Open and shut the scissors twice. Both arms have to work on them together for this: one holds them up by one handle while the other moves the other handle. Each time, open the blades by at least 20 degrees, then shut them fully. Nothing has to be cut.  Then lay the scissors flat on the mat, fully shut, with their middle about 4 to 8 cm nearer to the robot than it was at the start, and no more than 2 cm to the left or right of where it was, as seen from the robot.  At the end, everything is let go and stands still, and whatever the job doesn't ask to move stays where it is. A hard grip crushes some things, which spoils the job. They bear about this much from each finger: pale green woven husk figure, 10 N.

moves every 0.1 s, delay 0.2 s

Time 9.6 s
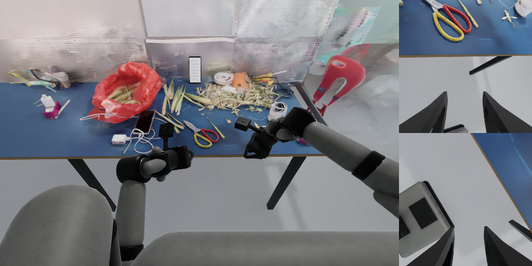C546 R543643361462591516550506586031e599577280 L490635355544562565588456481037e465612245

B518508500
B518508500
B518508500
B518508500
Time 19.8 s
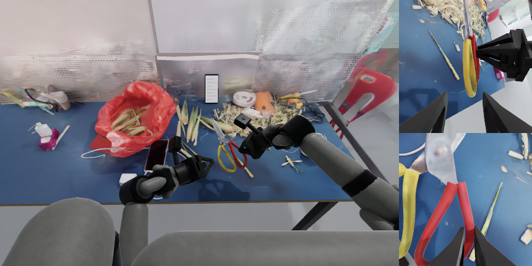C546 R537642364455583533563504578010e595588274 L508632345573536559557421477037e469613235

R497493500502501504492 L509499493499502495500
R498494501502500504492 L507500494499501496500
R499495501502500502492 L506500496499501497500
R499496500 L504499497
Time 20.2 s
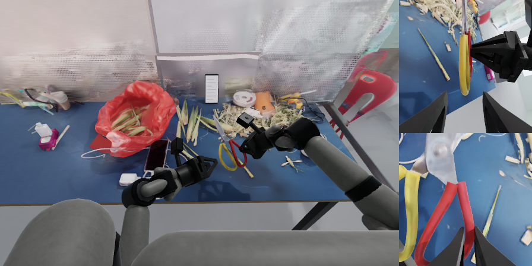C546 R537640364452580536565505576010e596590271 L511631344575530558551417476037e469613234

R498497500 L503498498
R499497501 L503498498
R499497500 L503498498
R499498500 L502499498
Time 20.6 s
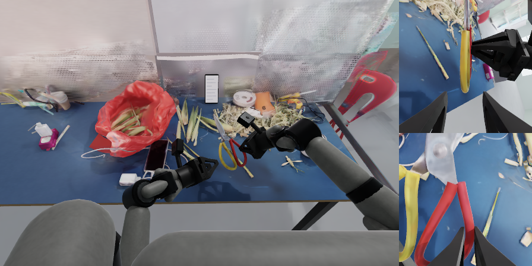C546 R537639364451579537564505576010e596590270 L512631343576530558550417477037e469613234

L502499499
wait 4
L507503509499502500500
L513507518497505501500
L516507521498504502492
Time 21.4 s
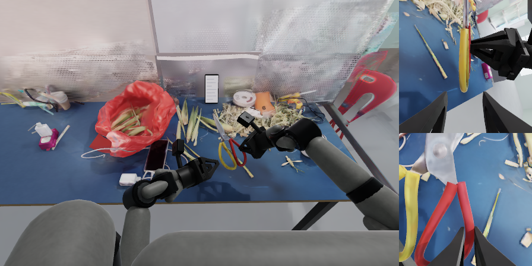C546 R537639364451579537564504576010e596590270 L513632343577529557549416477037e469613235

L515504521501500502492
L511506513500499502486
L504507508499499503490
L499504505500499503476
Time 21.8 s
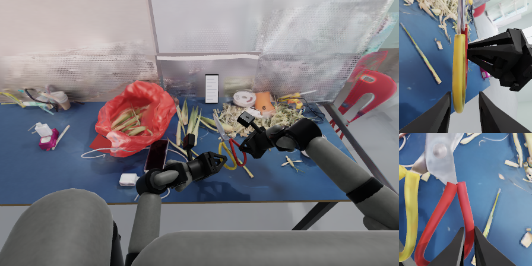C546 R537639364451579537564504576010e596590270 L521634349580529552546415477024e470613243

L498501504501499502481
L498500503501499501491
L498500503501499501491
L498500503501499501491
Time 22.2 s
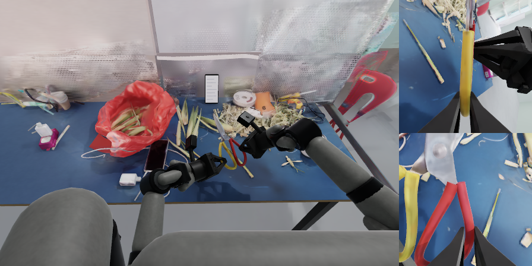C546 R537639364451579537565505576010e596590270 L522636349579531552548415478009e471613244

L495498503499503502491
L492497502497507503491
L488493503495512505491
L485492503494515506491
L485491505493516506491
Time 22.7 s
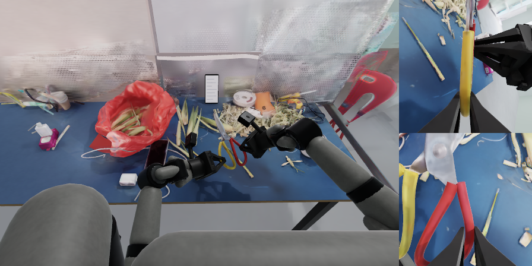C546 R538639365451579537565504576010e596590270 L520635349583536544548416477009e467612250

L485491506493516506491
L485491507493516506491e462473546
R498499499 L484490507493517506491e456465547
R498499499 L486492507495514506491
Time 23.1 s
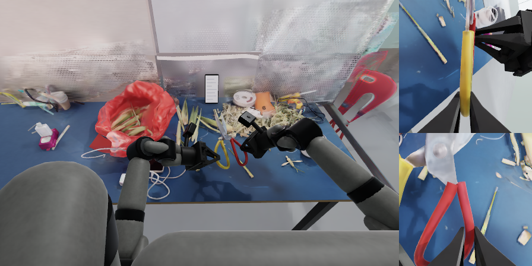C546 R538639365452579538565504576010e596590270 L516633350587544522549416475009e460607264

R497498499 L488493507496510505491
R498499499 L495498503500501502491
R498499499 L501502500504494500491e494505487
L508506498506486497491e499517468
